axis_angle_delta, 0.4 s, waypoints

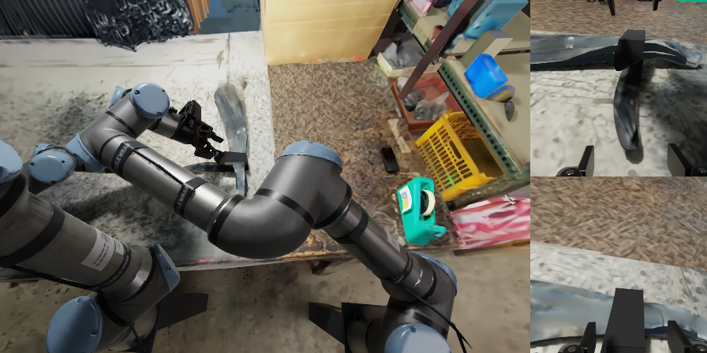R 523 144 134, 10 -69 -71, -96 -25 11, 64. L 470 361 71, 26 -81 -53, -95 -31 1, 65. Camera 103 -35 761, 45 3 -89, 7 -100 0

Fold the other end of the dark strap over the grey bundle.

right position: 0.5 -3.0 0.0; rotation: 0.98 0.17 -0.06 16.9; gripper: 6.3
left gripper: 6.5
